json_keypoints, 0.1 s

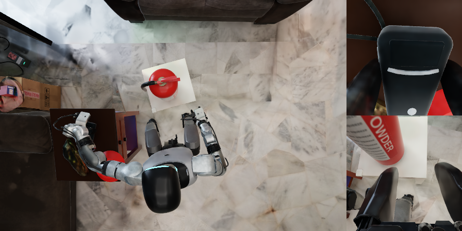R 206 -181 698, 72 10 -69, 15 -99 0, 39. L 213 400 810, -10 2 -100, -40 -92 2, 57. Camera 228 -83 1800, -3 3 -100, -19 -98 -3
{"right": {"points": [119.9, -193.3, 780.1, 201.9, -151.6, 697.7, 210.5, -210.0, 697.8]}, "left": {"points": [224.5, 398.1, 928.9, 197.5, 365.2, 810.3, 228.1, 435.7, 808.7]}}

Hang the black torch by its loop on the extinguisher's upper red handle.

{"right": {"points": [119.8, -193.4, 780.0, 201.9, -151.2, 697.7, 210.7, -210.4, 697.9]}, "left": {"points": [225.5, 398.3, 933.4, 206.9, 384.8, 814.3, 220.9, 417.8, 813.8]}}
